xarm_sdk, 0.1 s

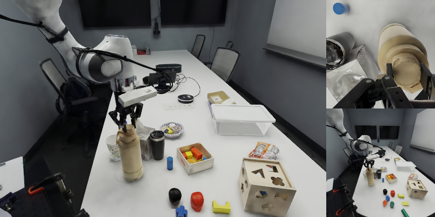R 484 50 260, 0 0 -100, -100 6 0, 38. Camera 160 -504 664, 60 65 -46, 72 -69 -3
arm.set_servo_cartesian([484.4, 50.1, 260.3, -179.9, -0.2, -93.3])
arm.set_gripper_position(372)

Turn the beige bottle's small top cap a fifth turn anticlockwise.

arm.set_gripper_position(757)
